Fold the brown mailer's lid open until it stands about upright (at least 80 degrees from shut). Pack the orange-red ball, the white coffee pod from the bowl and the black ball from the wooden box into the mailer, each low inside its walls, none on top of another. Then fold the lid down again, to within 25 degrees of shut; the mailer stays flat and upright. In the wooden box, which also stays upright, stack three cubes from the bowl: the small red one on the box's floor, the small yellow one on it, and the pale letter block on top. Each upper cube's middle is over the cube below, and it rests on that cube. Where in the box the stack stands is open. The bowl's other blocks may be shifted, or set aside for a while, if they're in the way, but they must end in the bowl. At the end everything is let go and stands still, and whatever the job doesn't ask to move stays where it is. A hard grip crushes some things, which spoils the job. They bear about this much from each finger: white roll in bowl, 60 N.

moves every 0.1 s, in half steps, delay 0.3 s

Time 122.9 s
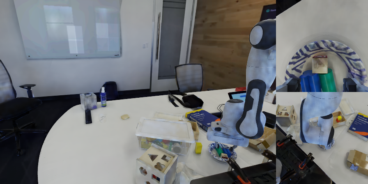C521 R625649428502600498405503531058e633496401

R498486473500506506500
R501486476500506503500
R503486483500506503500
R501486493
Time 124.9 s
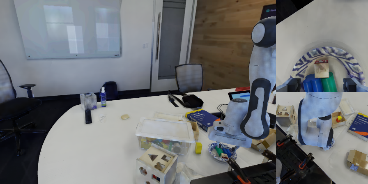C521 R625647425499600498406500534058e634494400

R496510504499492493495
R492518506497486486495
R492530509498486487494
R494538511500488492494
R502548510500492494495
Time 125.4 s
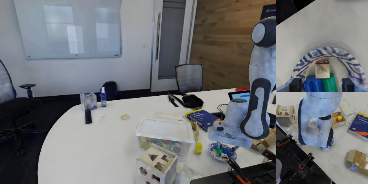C521 R626647424501600497406502533052e633495401

R509554508
R510554507503498497496
R507552507
R503542508
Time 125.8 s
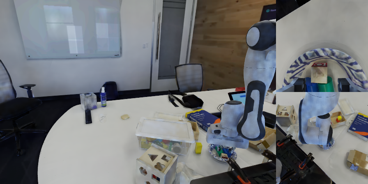C521 R624651425504600496404505529043e630497402

R499534510504500499505
R497522511
R497512511
R499506510
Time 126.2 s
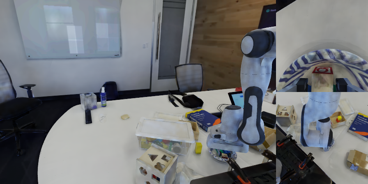C521 R626657424505600495404506527038e628504405

R499502507
R499502507
R499502507
R499502507504502499495
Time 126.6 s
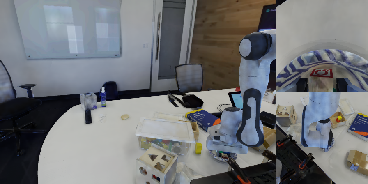C521 R625660424505600495404506527039e627506405

R499502507504502499495
R499502507504502499494
R499502504503502500494
R500502503501502499494
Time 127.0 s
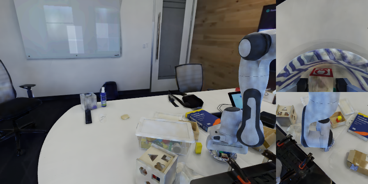C521 R625660424505600495404506527037e627506405

R501502501500502500494
R501502501500500500495
R501502501500500500495
R501502501500500500507
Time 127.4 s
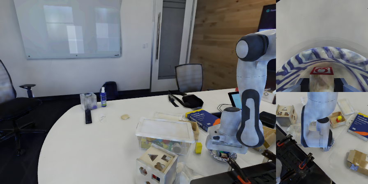C521 R625660425506600497404506528029e624507405

hold
hold
hold
R500478492
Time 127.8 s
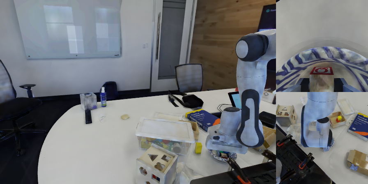C521 R625660425506600497404507528029e624506405

R497454483
R494418483
R490382482500502500500
R479374513
R471380544497504500500
R463406589
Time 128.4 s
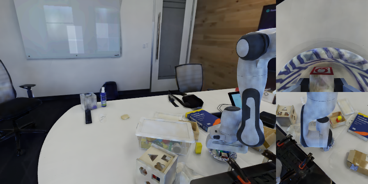C521 R625658425506600497404506528029e624505405

R463432621497502500500
R460456643
R456472653496500499500
R449484655
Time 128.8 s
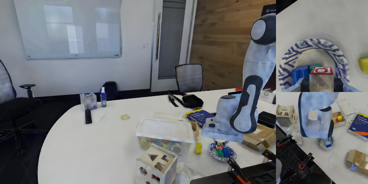C521 R620645431505600498405505532029e631493400

R446492657496500501500
R438500658
R434504656496500501500
R428506651
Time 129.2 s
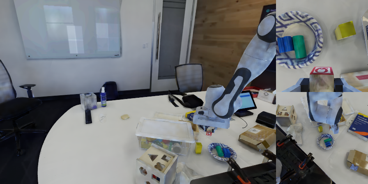C521 R612639457506600498407506536029e637495400

R422506645496498501500
R435516612
R451526584
R475524551
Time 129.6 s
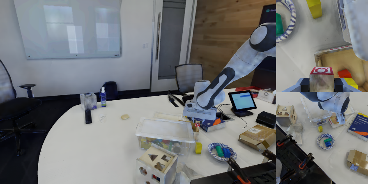C521 R602638479505600498408505538029e634505405

R492512531
R502498518
R503486514
R503480511496496499500
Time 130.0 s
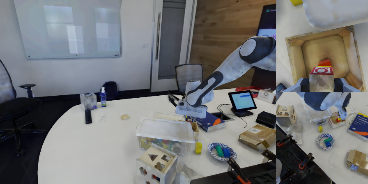C521 R594643490505600498408505539029e630516409

R503478508496496499500
R500480506
R499486501
R503492497
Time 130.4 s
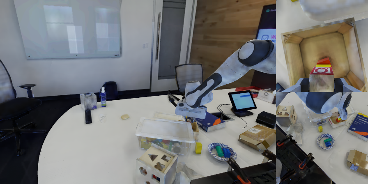C521 R594644491505600497408506539029e630519409

R504494496
R504496496
R504496496
R501496496
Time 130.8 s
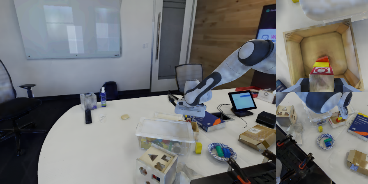C521 R594642492505600496407506537029e629519409

R500496494
R500496494
R500496494
R501498496
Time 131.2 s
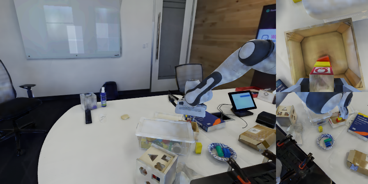C521 R594642492505600496407506537029e630519409

R501498496
hold
hold
hold
hold
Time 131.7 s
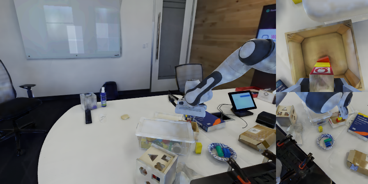C521 R594642492505600496407506537029e630518409

hold
R497510506
R494518511499502501500
R494524511
R494530511
R494528514
R496526516
